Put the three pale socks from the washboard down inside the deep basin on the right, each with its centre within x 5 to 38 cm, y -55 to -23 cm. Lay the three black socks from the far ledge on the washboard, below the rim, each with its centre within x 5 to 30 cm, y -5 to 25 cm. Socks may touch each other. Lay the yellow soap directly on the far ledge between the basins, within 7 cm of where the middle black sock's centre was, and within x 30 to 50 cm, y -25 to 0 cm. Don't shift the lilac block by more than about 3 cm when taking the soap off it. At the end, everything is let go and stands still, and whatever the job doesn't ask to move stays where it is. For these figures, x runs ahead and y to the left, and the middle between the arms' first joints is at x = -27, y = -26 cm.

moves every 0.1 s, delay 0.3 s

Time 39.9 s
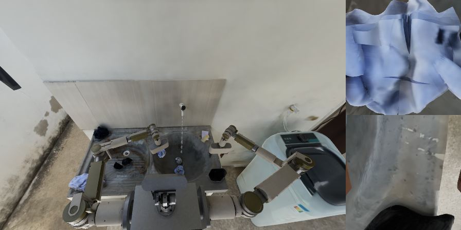C548 R588773380500600500600500503084 L479781391508599511592488538069

L522563498
L514566498
L512566497
L509554497
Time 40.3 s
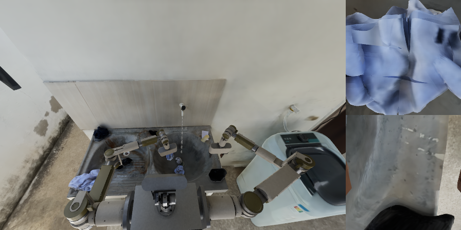C548 R588773380500600500600500503084 L494801394510599512595487529069

L507541497
L505529499
L504523500
L504519500
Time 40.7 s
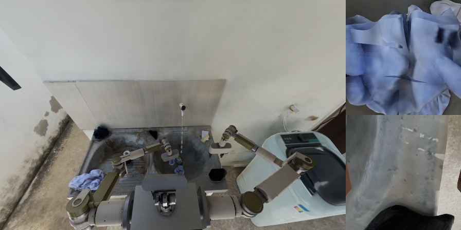C548 R588773380500600500600500503084 L499826394510599511595487529069

L504518500
L502511500
L501503499
hold
